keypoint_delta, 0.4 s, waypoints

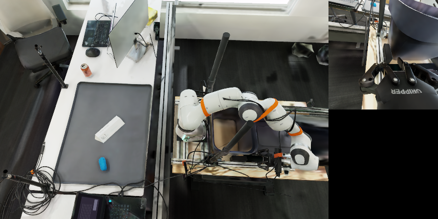R 587 1375 343, -78 58 23, 15 -18 97, 46. Camera 1463, 0 89 46, 100 0 0

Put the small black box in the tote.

R453546518501500491496508484
